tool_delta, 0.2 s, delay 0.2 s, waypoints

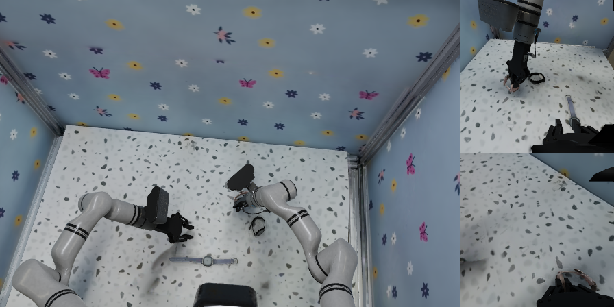R 53 1246 406, -30 93 23, 72 6 70, 8. L -105 1171 284, 69 72 -5, -2 -5 -100, 24. Camera 1305, 2 90 43, 100 -2 0

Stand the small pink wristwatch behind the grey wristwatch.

R503503494500501500492 L500500500500500500499
